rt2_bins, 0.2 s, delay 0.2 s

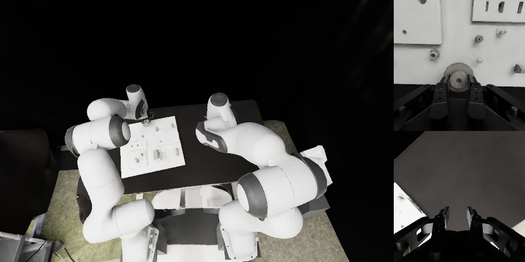R 461 -162 248, 24 -3 -97, -58 -81 -11, 34. L 662 256 79, 9 2 -100, -19 98 0, 31. Camera -175 -33 1194, 55 -3 -83, -6 -100 -1

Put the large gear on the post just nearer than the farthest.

0 158 145 115 119 117 175 154 127 131 121 129 126 128 254
